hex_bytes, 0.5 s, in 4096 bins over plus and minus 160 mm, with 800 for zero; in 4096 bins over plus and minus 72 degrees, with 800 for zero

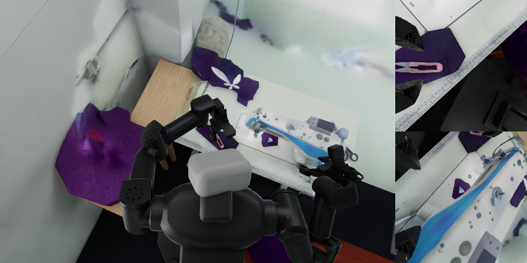R 519 1125 268, -19 84 52, 94 1 33, 92. L 143 1284 427, 14 95 -28, -90 1 -44, 49. Camera 1345, 1 94 34, 100 -2 0

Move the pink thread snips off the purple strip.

8008008008008008000007D981F8D080A8027ED88E
